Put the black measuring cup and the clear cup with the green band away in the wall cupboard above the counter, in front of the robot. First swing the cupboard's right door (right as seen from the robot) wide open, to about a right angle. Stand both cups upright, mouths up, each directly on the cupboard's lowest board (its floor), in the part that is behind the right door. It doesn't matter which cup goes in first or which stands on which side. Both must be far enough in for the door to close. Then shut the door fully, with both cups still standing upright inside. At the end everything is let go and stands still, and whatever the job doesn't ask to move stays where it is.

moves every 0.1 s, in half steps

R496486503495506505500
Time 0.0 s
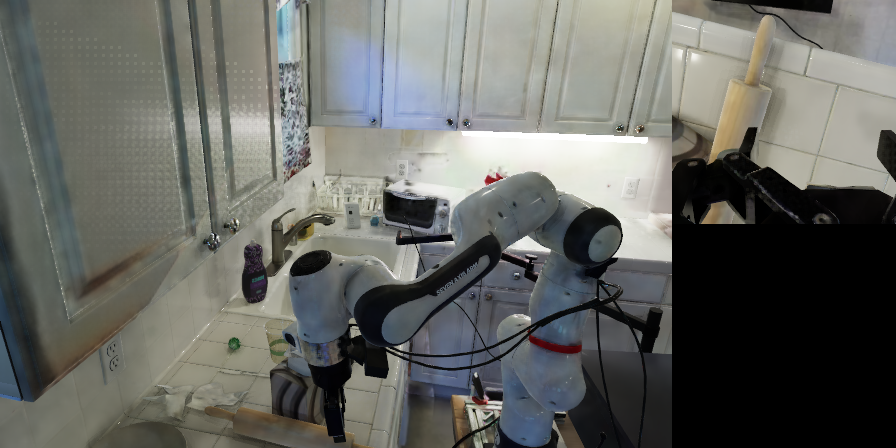C520 R504661422514599507498507400088e607571454

R491472509491512511500
R486448514483522520500
R483428522478530528500
R486416529476536531495
R490412531475538535495
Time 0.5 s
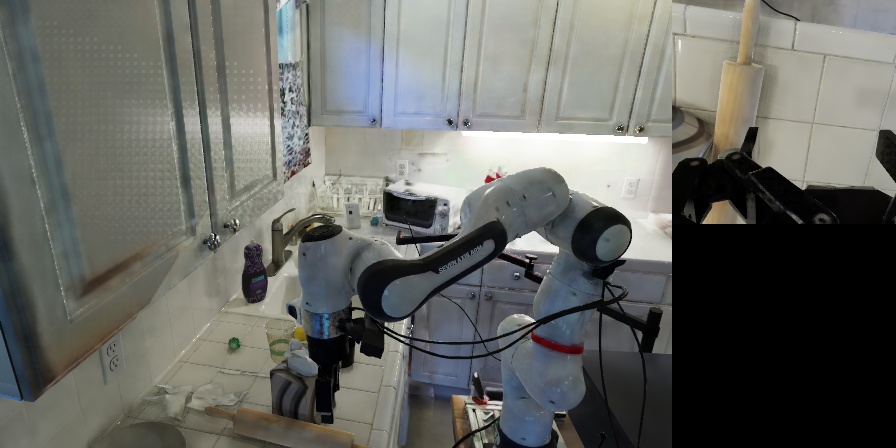C520 R499652424501600496485496401084e614571455

R492414531473538535494
R492418531473538535500
R492420531474540533500
R490422531474540533500
R490422531474540533500
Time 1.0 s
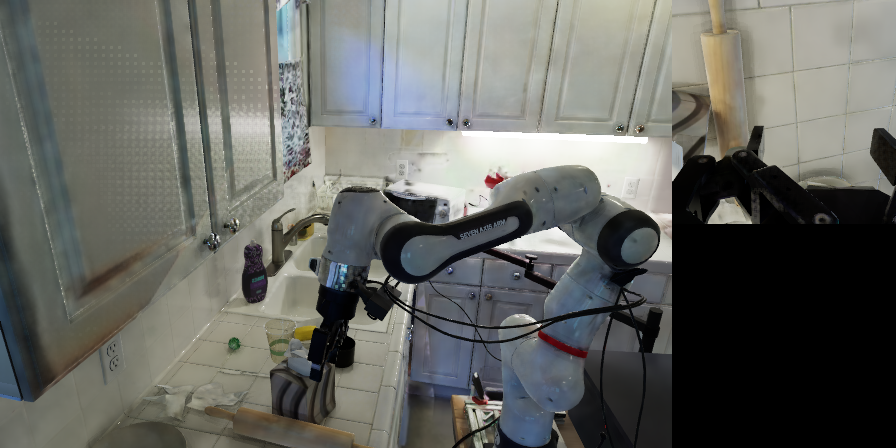C520 R494636429478596482467475409080e628573457

R490422529474538533500
R490422531474538533494
R490422531474538533494
R490422533474538531494
R490422533474538531500
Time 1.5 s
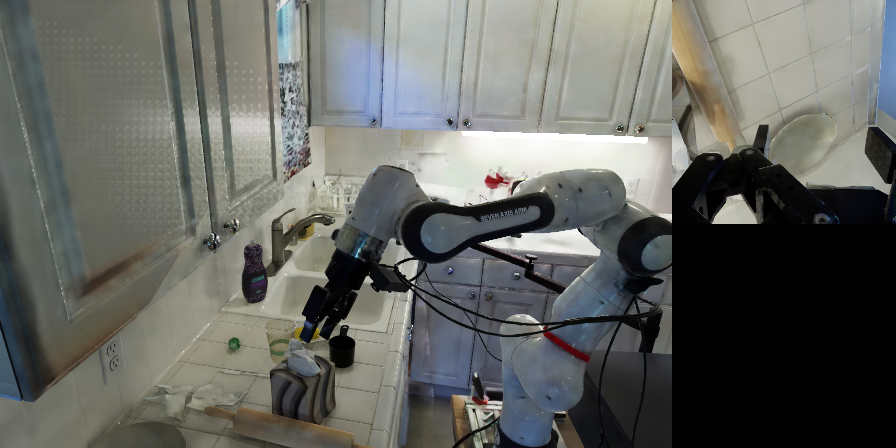C520 R490621434454585475456453423073e639576457

R488422533472538531500
R488422533472540531500
R488424533472540531500
R488424535474538531500
R488424533474538531494
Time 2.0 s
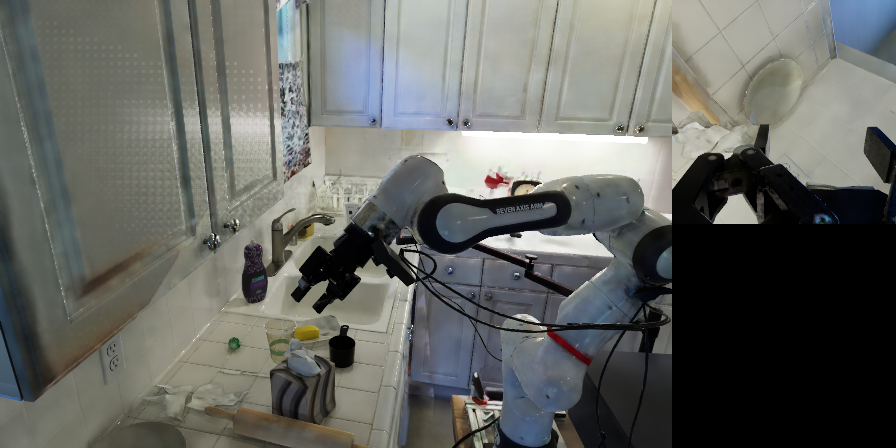C520 R486606438432569474453432443072e647579456

R488424533474538531494
R488424533474538531493
R488424533474538531500
R486424532474538531500
R486424532474540531500
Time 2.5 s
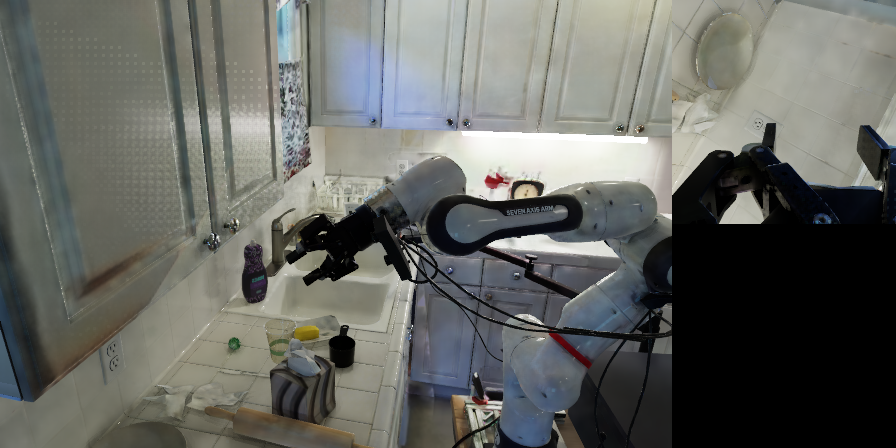C520 R482590443415549481459415465064e650581452

R484424532474540531500
R484426534472538531500
R484426534472538531494
R483424536472538529494
R481424536472538529494
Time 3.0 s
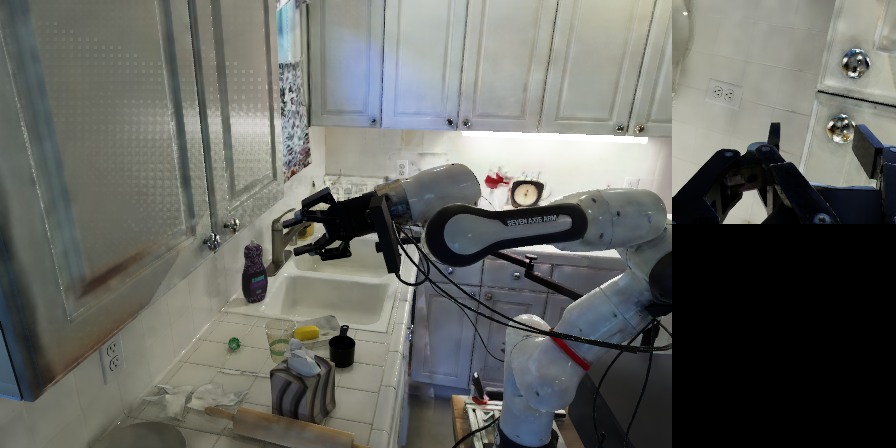C520 R479576448404528495473405488057e649582446

R477420535472538531500
R481438524479528522500
R484460516486516512500
R487478510491508505500
R491484509494504503500
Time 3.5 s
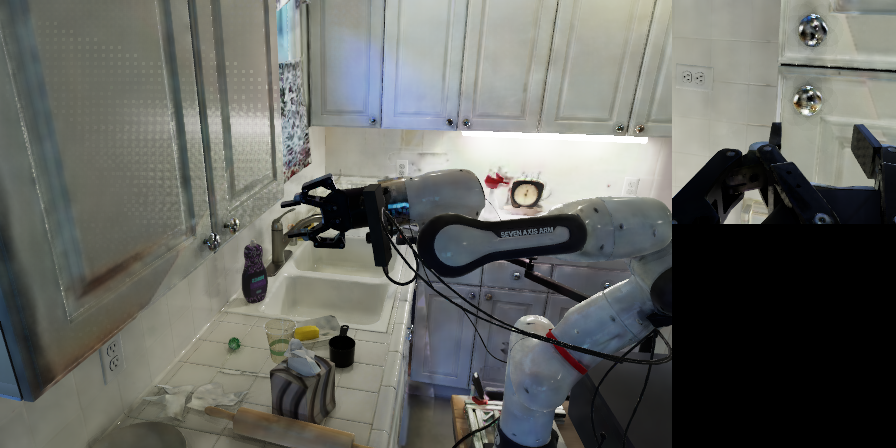C520 R477569451402518505482402499056e647583438

R491486507496504503500
R491488505
R491490505
R492494501
R496496501
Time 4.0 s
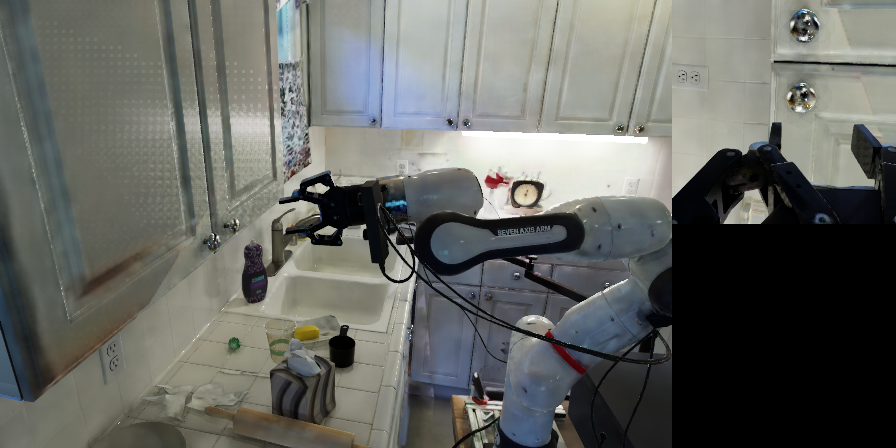C520 R476568452402517507483401501056e646582437

hold
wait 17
R472512500
R443520503500498498500
R437520502
R415520503
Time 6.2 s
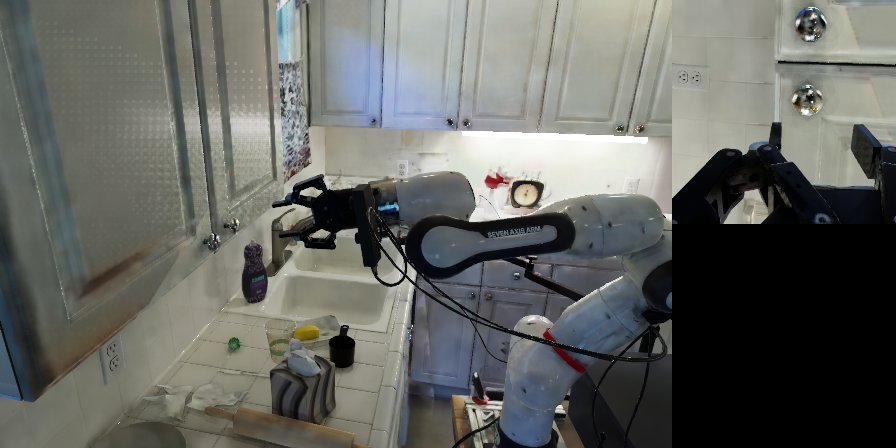C520 R472570453402518507482402502056e641580438

R399514503
R399508501
R399506503
R402502506
R414498507
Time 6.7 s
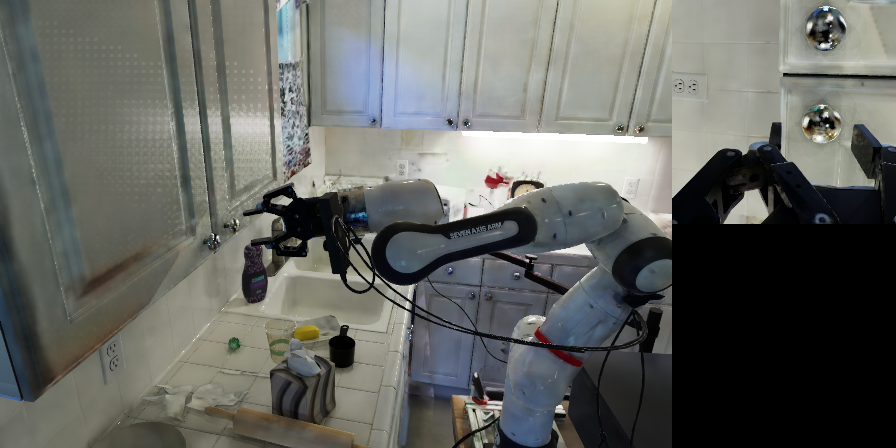C520 R458574452402518506482402503056e629575442

R427496507e424480525
R447492505504498502460
R463492505502498502460
R477492505500498502460
R484492502500498502460
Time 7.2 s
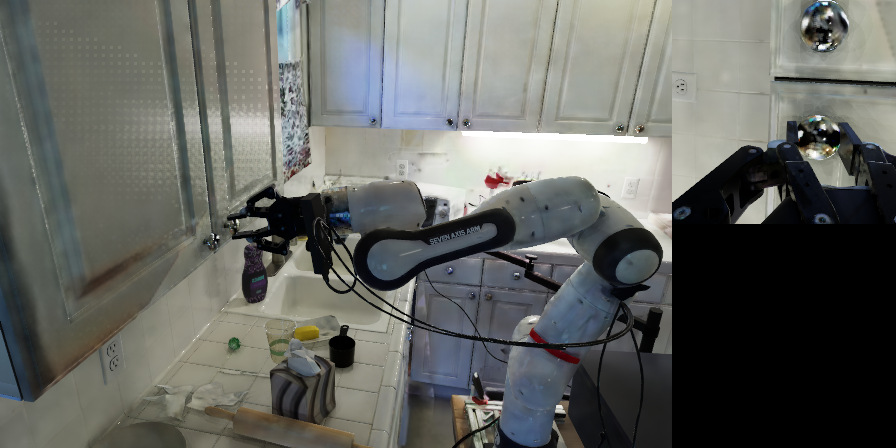C520 R452573453402517506483401501034e622573444

R486500500498498500466
R486500500498498500466
R486500500498498500466
R486500500
R486500500
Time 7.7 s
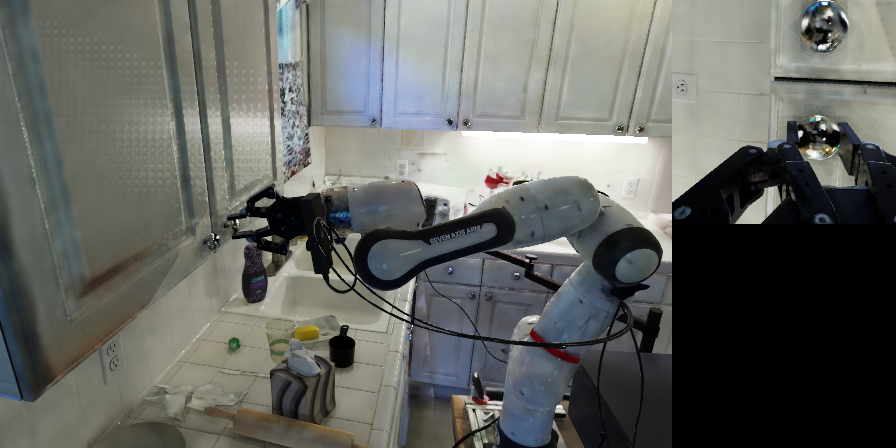C520 R452573453402517506483401501034e622573444

R486500500
R486500500
R512500498499498496490
R537502495499496494490
R567502492499496492490
R596502492500494488490e602528477
R604502493500496488490e609534469
R615502498500496488490
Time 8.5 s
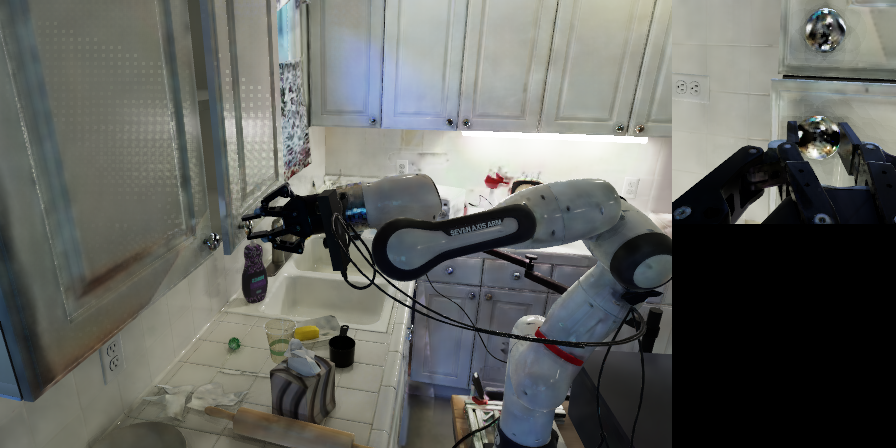C520 R461573452402521504479402501034e631575443

R619502503500496488490
R622502507502494488490
R625502514502494488490
R624502520502494488490
R624504526502494488490
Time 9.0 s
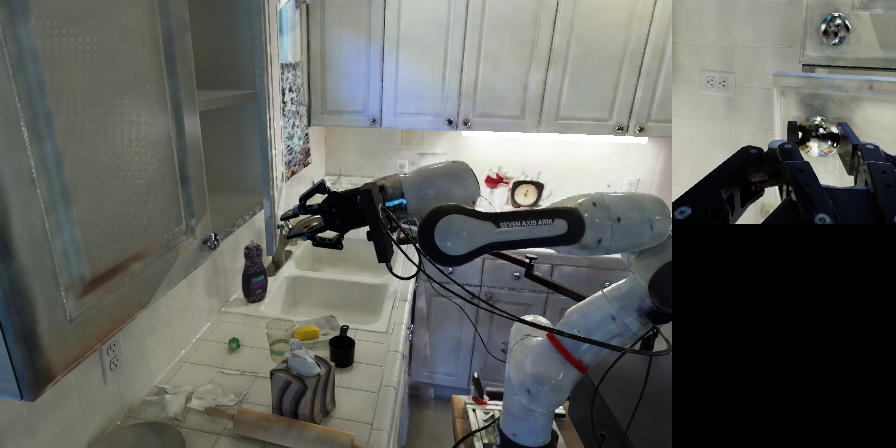C520 R479573453404528501472404501033e649584440

R623504534501496490490
R620504539501496490490
R618504543501496490490
R613504549501496490490
R608504554501496490490
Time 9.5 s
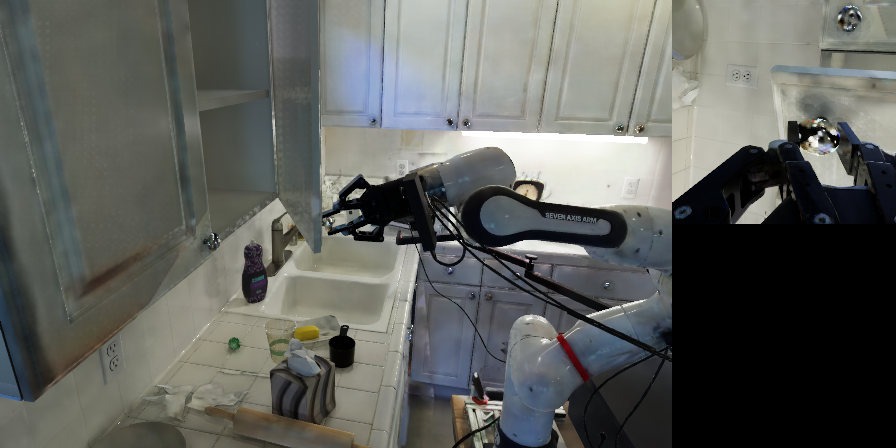C520 R498573458406534499466406500033e664595438

R606504558501496490490
R601504563501498490490
R598504569501498490490
R596504573501498490490
R591504578500498488490
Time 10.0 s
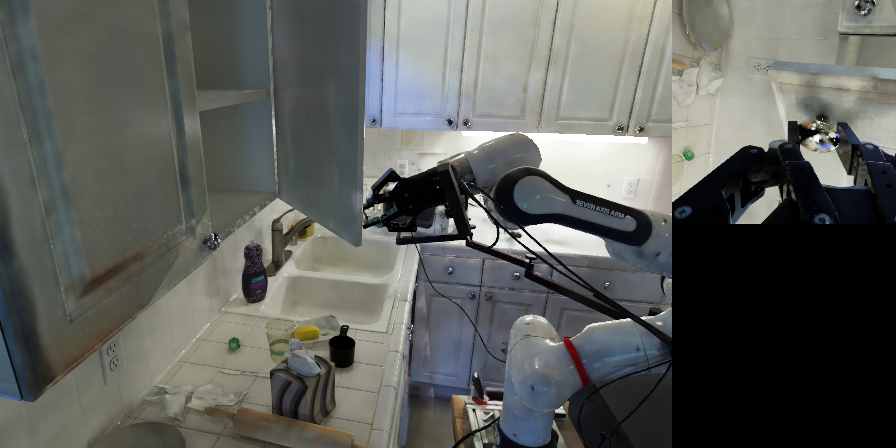C520 R515573467408539495461408498033e673605439

R588504582500500488490
R584504585500500488490
R579504589500500488490
R575504592500500486490
R571504596500502486490
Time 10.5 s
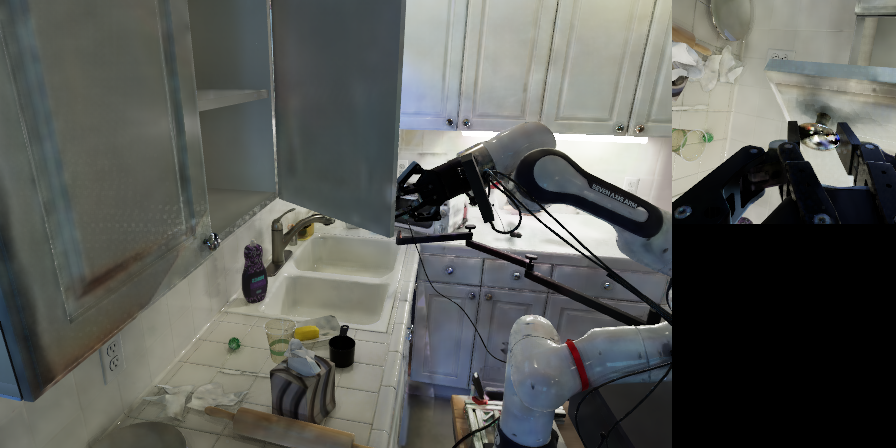C520 R529573480410544493456410496033e677610440

R566504599500502486490
R562504603500502486490
R559504606500502486490
R553504609500500484490
R546504611498500484490
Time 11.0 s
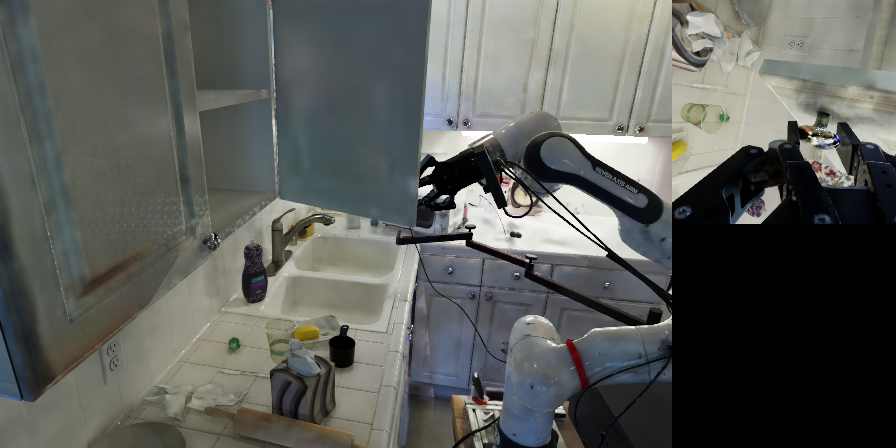C520 R540573495413548492452412493033e678610443

R541504608498500482490
R535504609498500482490
R530504611498500482490
R521504587498500484490
R516504583498500484490
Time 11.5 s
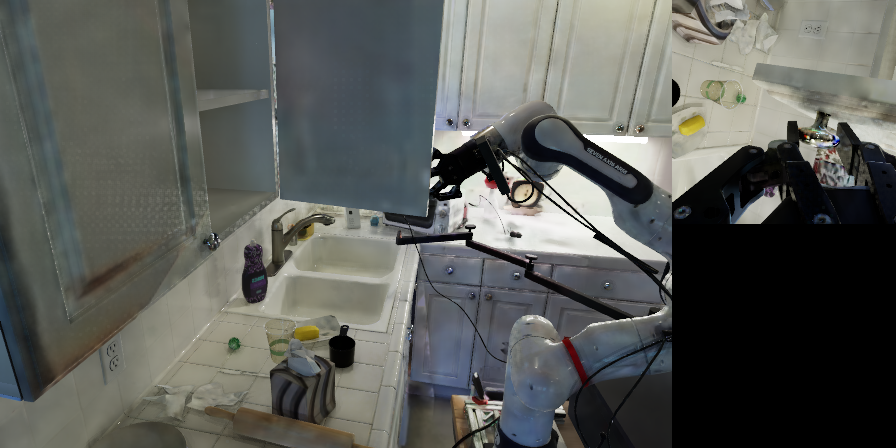C520 R547573511416553492447415492034e675604447

R512506580498498486490
R508504578498498486490
R507504575498498486490
R503504559496500487522
R499504540497502490522
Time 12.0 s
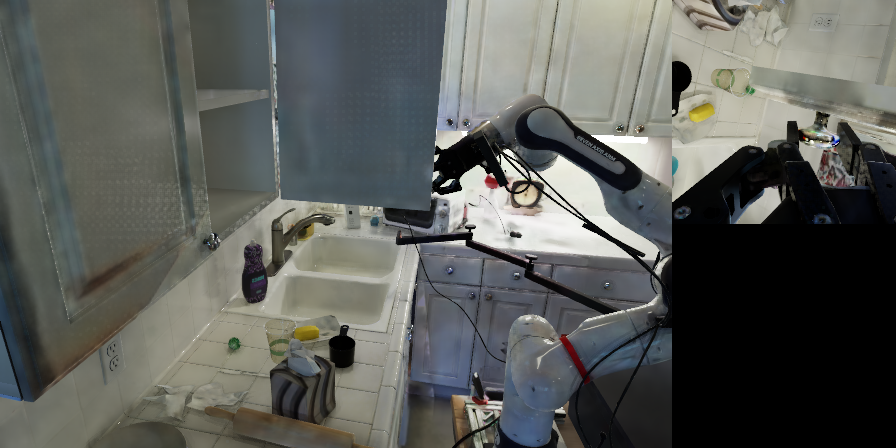C520 R549573521418556490445417491037e673600452

R494504528497502490522
R496504516499500492516
R499504510499500492508
R501504506499500494500
R501502504
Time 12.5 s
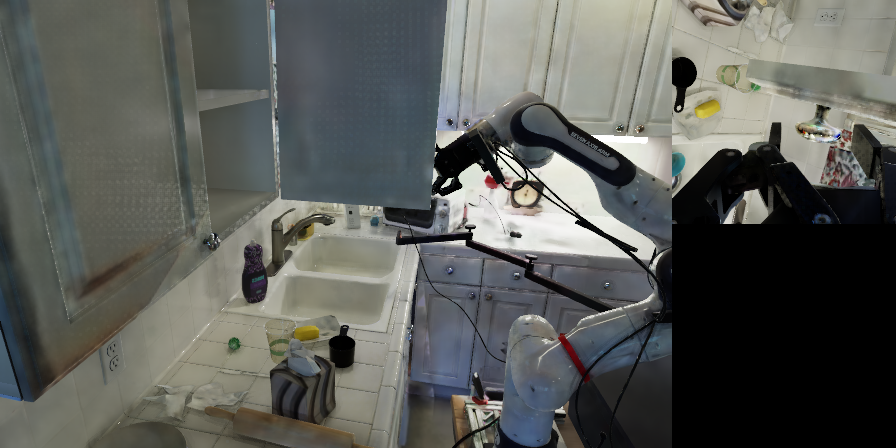C520 R549574524419558491442419493056e671598453

hold
hold
hold
hold
hold
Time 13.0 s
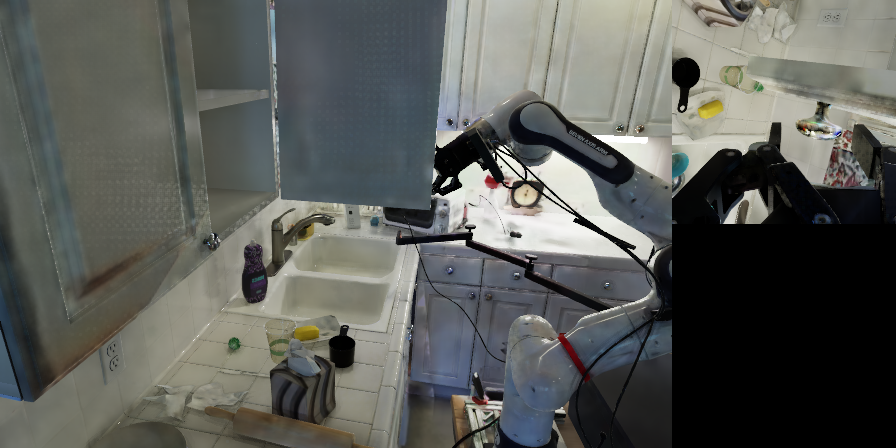C520 R549574524420559490441419493056e670597454

R519488508
R540474517
R557460525
R563454528
R544464522
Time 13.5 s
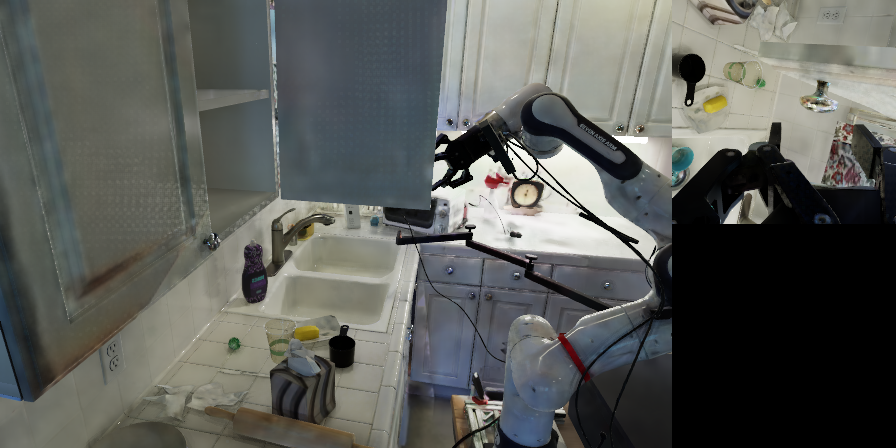C520 R557569528420559491441419494056e670597455

R523478513
R503492504
R496498501
R494500501
hold
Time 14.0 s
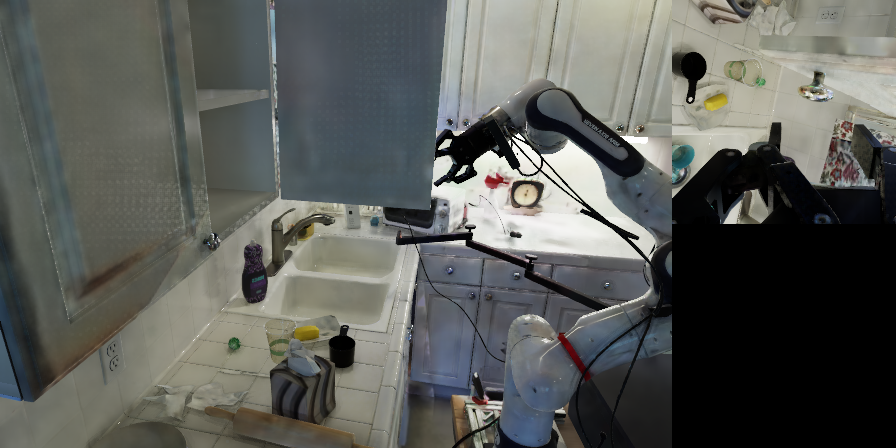C520 R558567529420559490441419494056e670597456

hold
hold
hold
hold
hold
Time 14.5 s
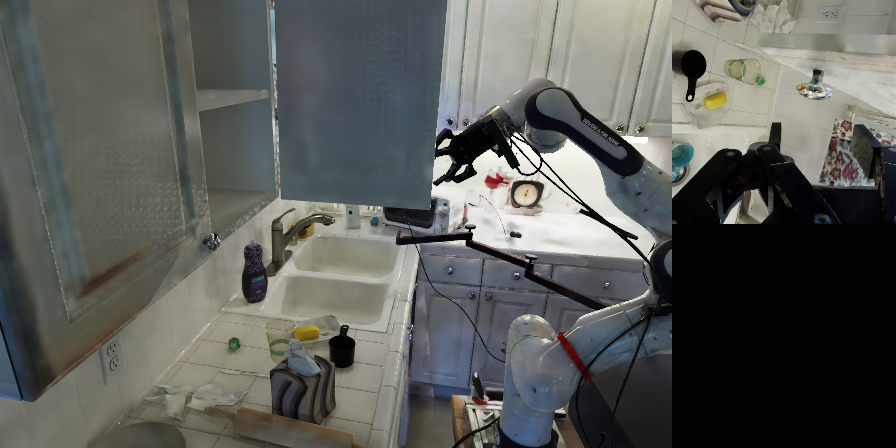C520 R558567529420559491441419493056e670596456

hold
hold
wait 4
R506524517504496502500
R512546536508494503500
R512546536506496503500
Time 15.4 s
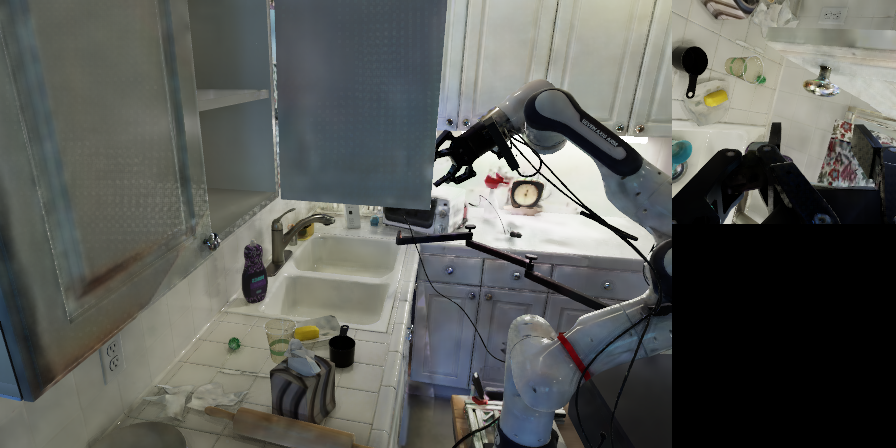C520 R559568530420559490441419490056e670596456

R500558546509494505500
R485564553513492506500
R472572563517490508500
R460578563519488508500
R452578562521486511500
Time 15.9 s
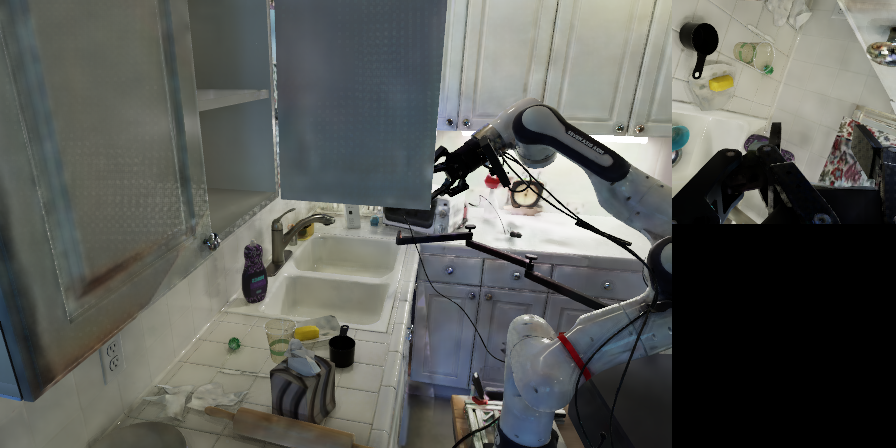C520 R558581540420559490444420480056e671598460

R448578560523484511500
R445576555523484509500
R441576553523482509500
R439576551525482509500
R436578544525482509500
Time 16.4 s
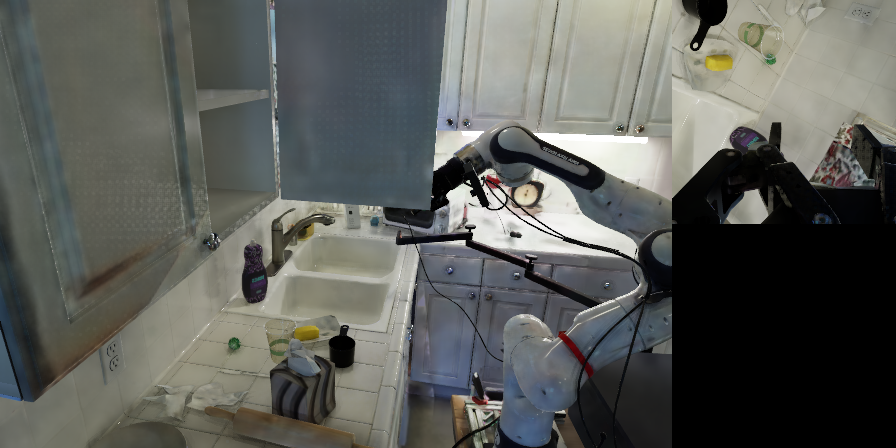C520 R549594550419557489450422463056e672599468

R434580540527482507500
R433582534527482507500
R432582526528480506532
R429584517528478506532
R430580511528478506529
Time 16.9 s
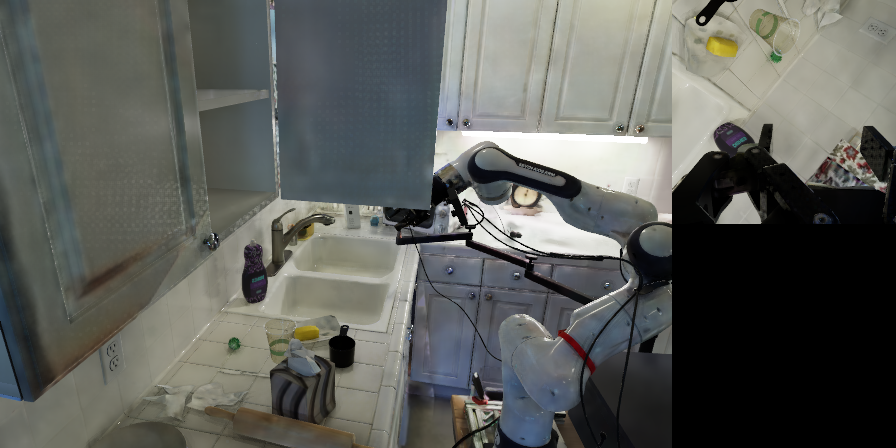C520 R538609554419557486459428444072e671601478

R429580503530478506520
R430582495530478504511
R435578492528478504500
R435578486530478504500
R434578482530478506500
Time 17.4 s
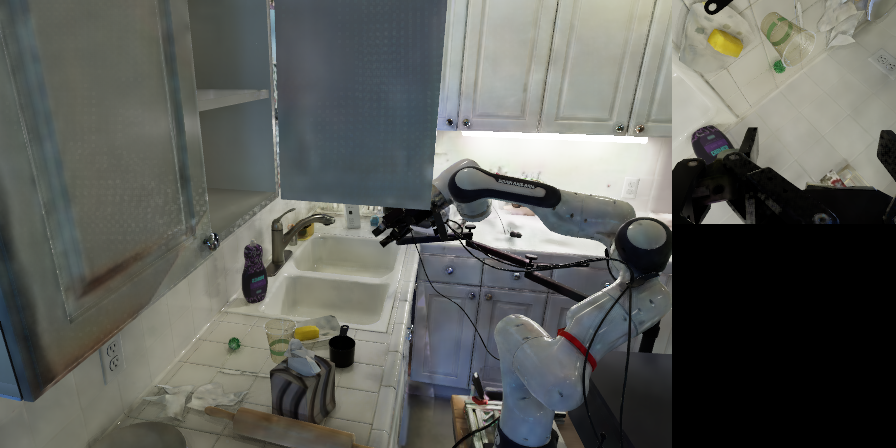C520 R529621552420558483469437429088e670602485

R438574480528478506500
R437576476530478506500
R437576476530478506500
R441572476530478506500
R439574476530478506500
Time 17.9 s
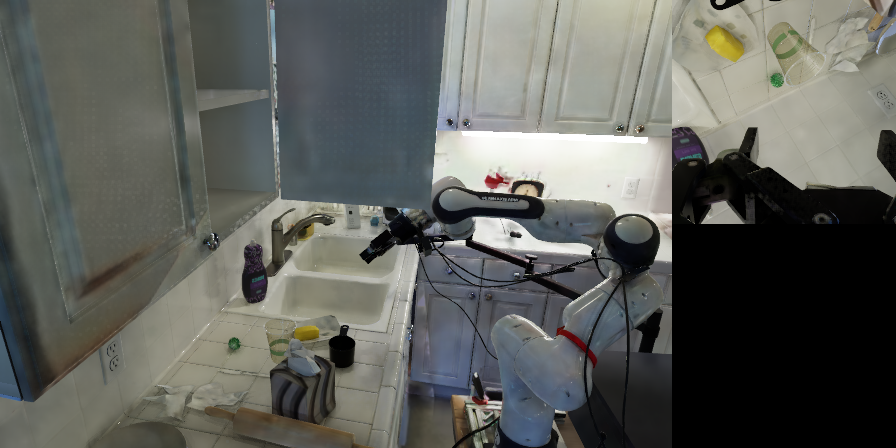C520 R518635547422560481483451415088e667603493

R439576476531478508500
R442572479529480508500
R440574478529480508500
R438578478531478508500
R444572483529480510500
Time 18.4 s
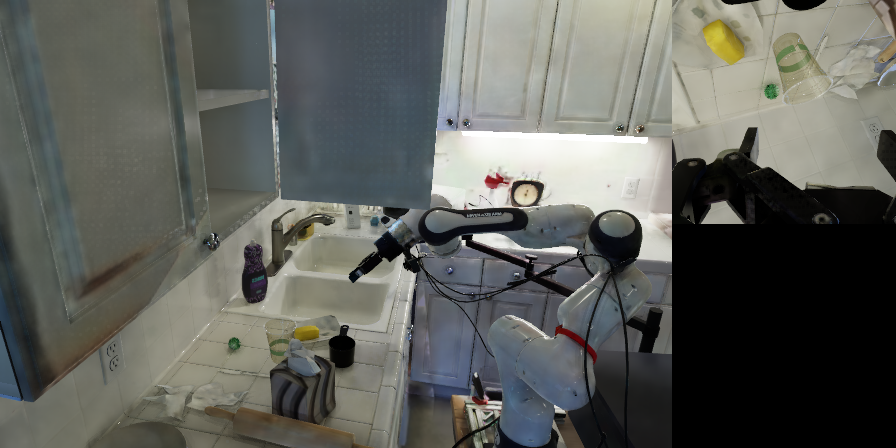C520 R509648543423561480497466406088e663604500

R440574482531480510500
R438576482531480510500
R440572482529482510500
R438576480529482510500
R434576482529482510500
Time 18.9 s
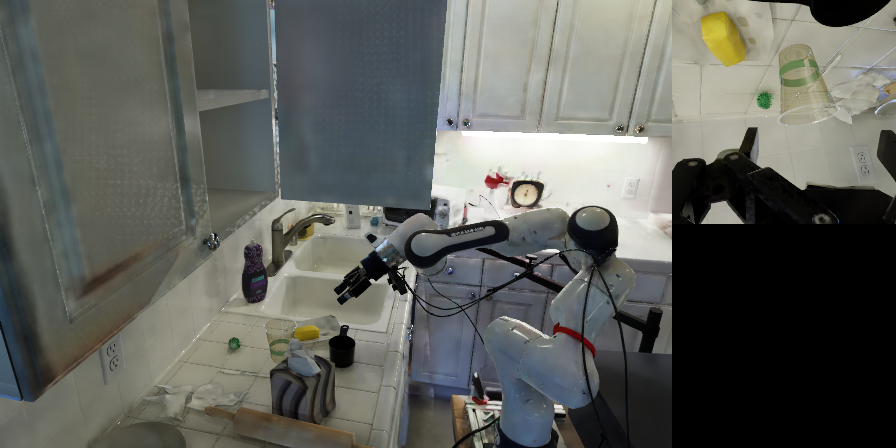C520 R499662540423561481510482402088e655605509

R436574482529484510500
R447556485523488507500
R453546486517492506500
R459536491516494504500
R460532495514496504500
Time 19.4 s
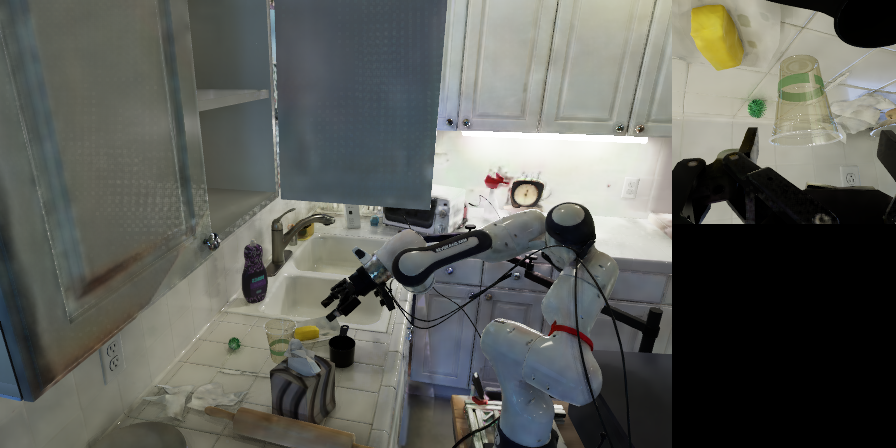C520 R491671537423561481518493402088e647605516

R462528497512496503500
R464524499510498503500
R468520500509498505500
R471518502507500505500
R474516501507500505500
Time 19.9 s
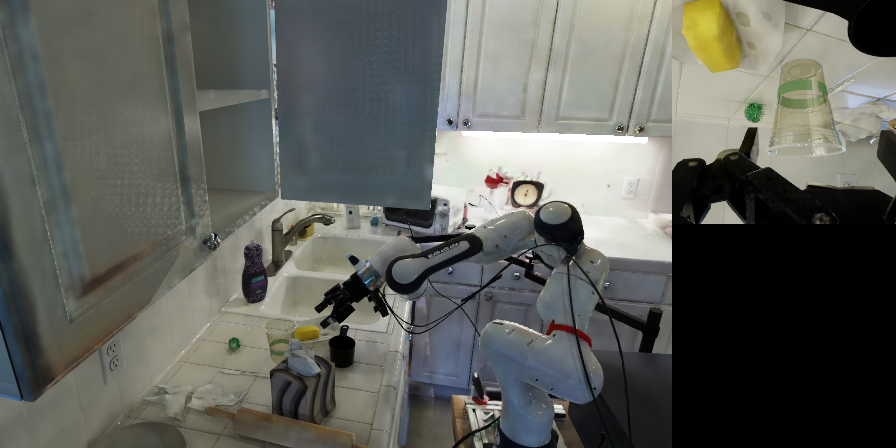C520 R487675536423561481520496402088e642605519

R474514501508500503500
R474514501508498503500
R478510501508500503500
R482506502506500503500
R488504502506500503500
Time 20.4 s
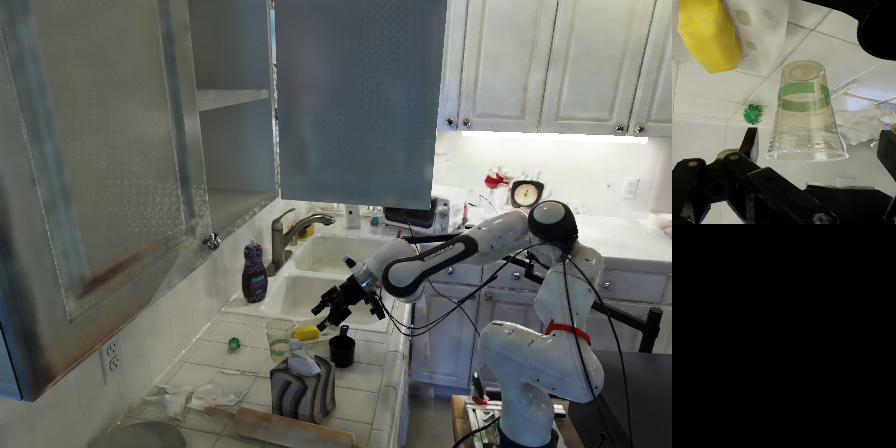C520 R485677535423561482521497402088e639605521

R490504503
R490504503
R490504503
R490502501
R492502499
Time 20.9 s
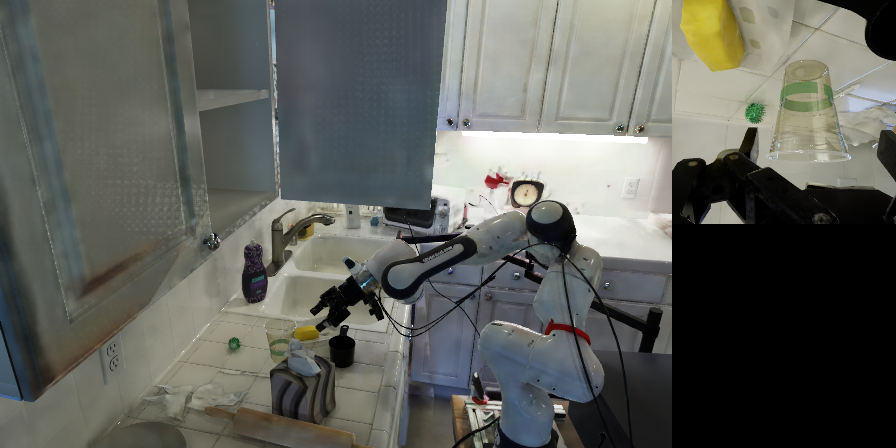C520 R484677536422560483521499402088e638605521

hold
hold
hold
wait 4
R480516496
R459532491
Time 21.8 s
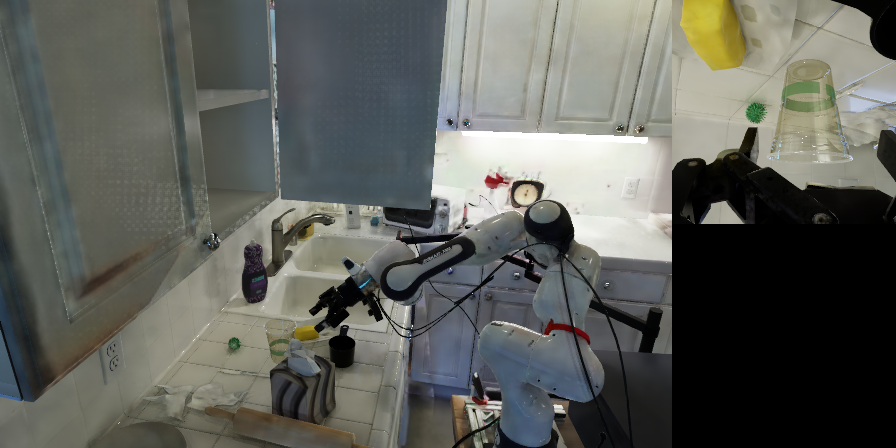C520 R483678536422560483521500402088e636605522

R436542484
R420544480
R421534484
R431524489
R444516497
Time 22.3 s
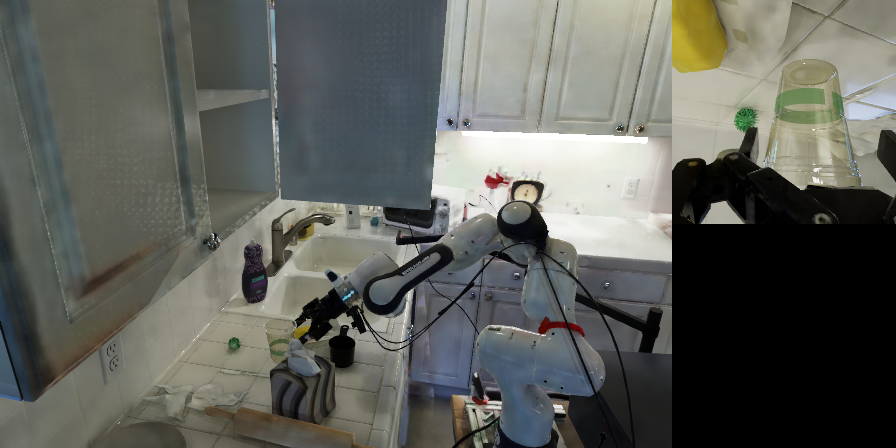C520 R470685532422560482523501403088e622607527

R456514500
R464512501496504498500
R468512500496504498500
R470510498496504498500
R472508496496504499500
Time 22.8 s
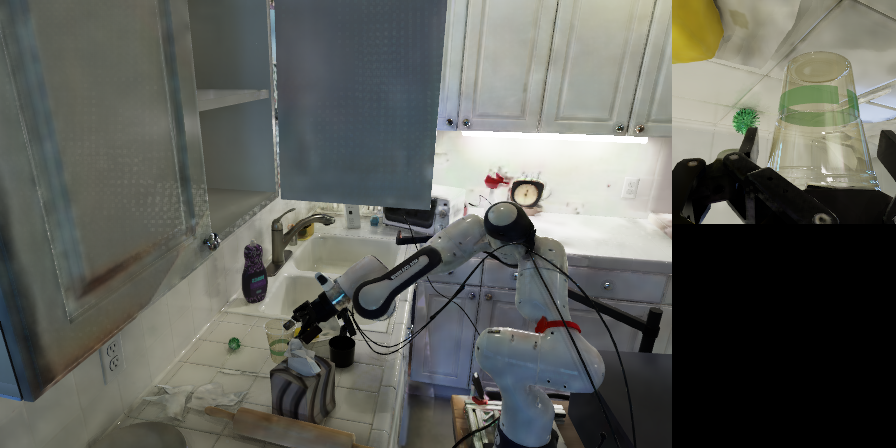C520 R464688531422560483523502403088e615607528

R480506497496506499500
R488504498494506497500
R494502501494504497500
R498500502496504498500
R500502502496504498460
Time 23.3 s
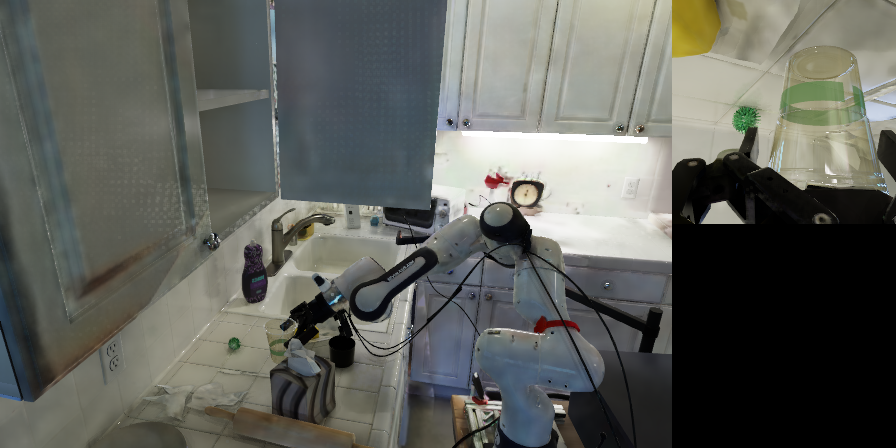C520 R462688531421559483522502403086e612607529

R500502500496504498460
R500502498496504498460
R500502498496502498460
R500502498498500498460
R500502498498500498460
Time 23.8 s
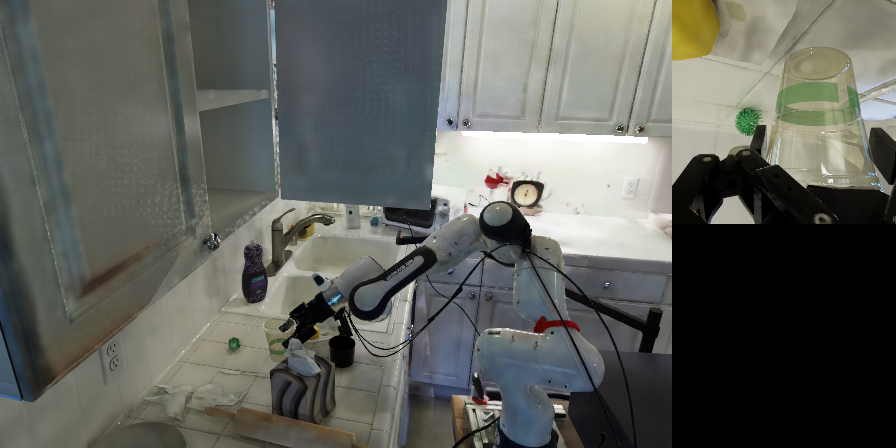C520 R462688531422560484521500402077e612607528

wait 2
R500502498
hold
R500488498
R500474498
R500450498
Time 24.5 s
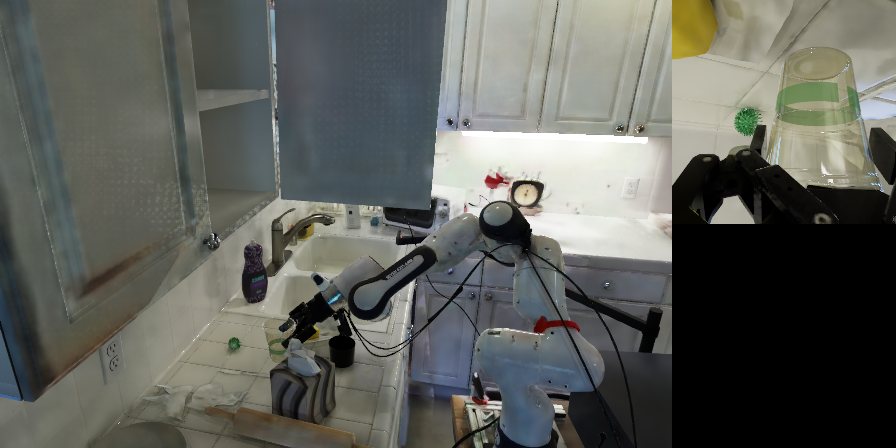C520 R461687531422560483521499402077e612606528

R502424500
R506434503
R511454505
R513478506
R512488503
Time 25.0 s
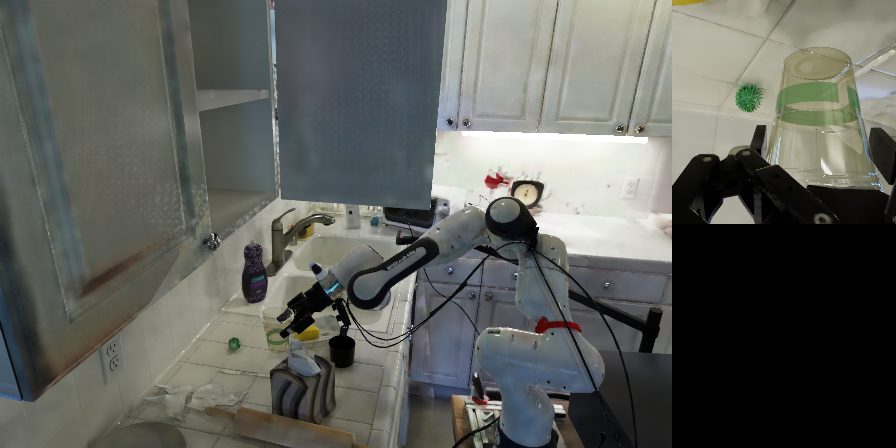C520 R460679531422561483521500402077e613603525

R510490501
R510490501
R508490501
R506494499
R504498497
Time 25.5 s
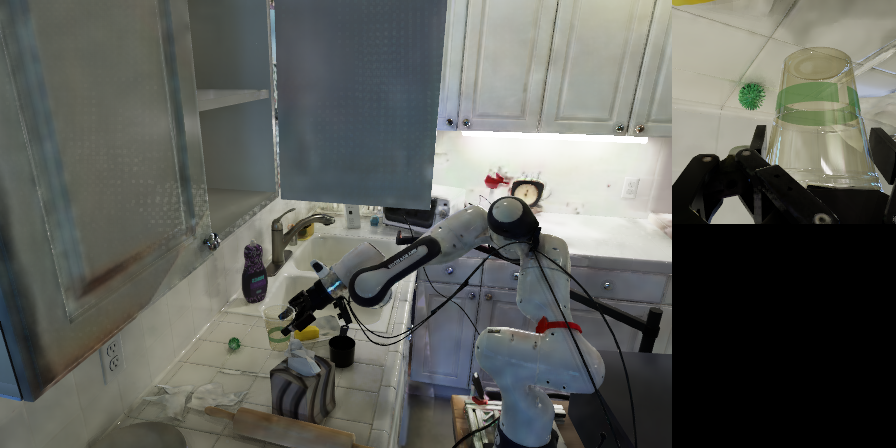C520 R461678532422561484520500402077e615602525

R503500494
R501500494
hold
hold
hold
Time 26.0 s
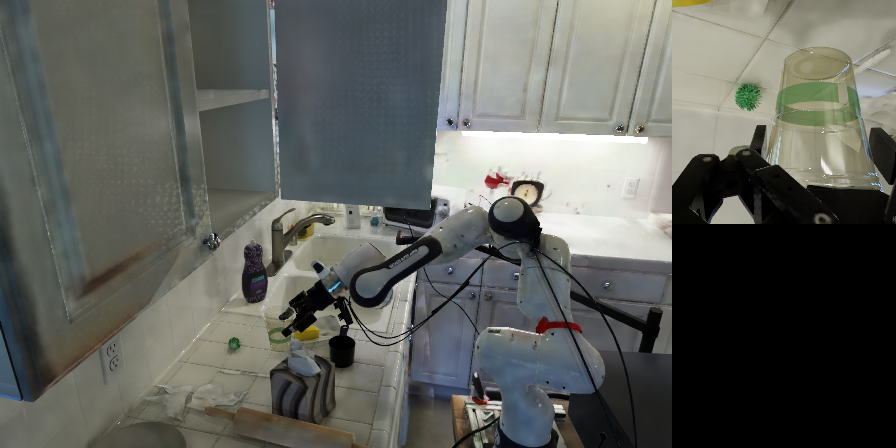C520 R462678531422561483521499402077e616602524

hold
R515478492500510502490
R533458482500520502490
R559436463502536502490
R583428452504548497490
R592430441507552493490
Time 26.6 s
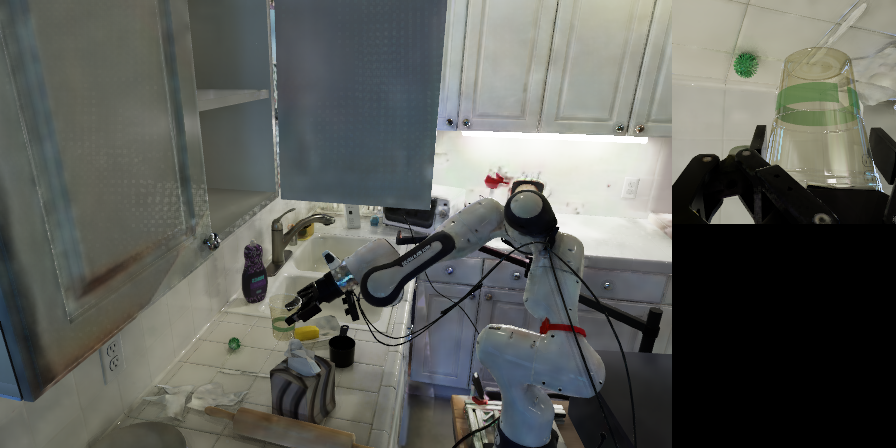C520 R467663525417554492507496400077e621593515

R578470455508542485490
R576480455508544483490
R562462453506542487490
R555422445505544493490e530434276
R543394431502538496490e549458286
